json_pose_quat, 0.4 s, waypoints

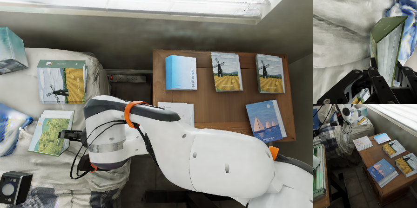R 446 577 107, 8 83 -55, 14 53 84, 29. Camera 427 323 876, 15 -9 -98, -5 -100 8
{"arm": {"position": [0.446, 0.577, 0.107], "rotation": [0.002, 0.079, 0.875, 0.477], "gripper": 0.029}}

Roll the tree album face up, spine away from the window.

{"arm": {"position": [0.445, 0.577, 0.108], "rotation": [0.001, 0.079, 0.876, 0.476], "gripper": 0.000}}
